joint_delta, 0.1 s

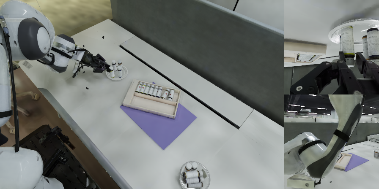R joints 45 50 2 -91 -67 117 135, 585 352 71, 58 -55 -60, 69 73 0, 21. Camera 171 -336 833, 43 43 -79, 71 -71 0

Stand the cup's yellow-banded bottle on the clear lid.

R500500500500500500500520
